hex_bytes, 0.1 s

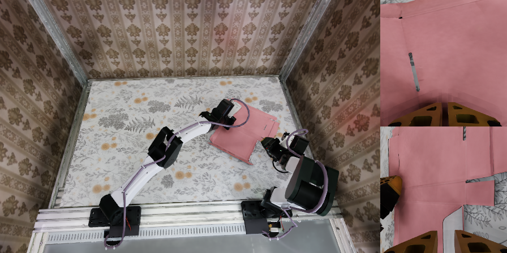R 358 885 452, -32 57 75, 56 75 -33, 11. L 221 920 612, 54 67 51, 69 1 -73, 0. Camera 935, 1 86 52, 100 -1 0

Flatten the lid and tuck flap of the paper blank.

7FD8017B88048027F2E1B806801802800800800FFF
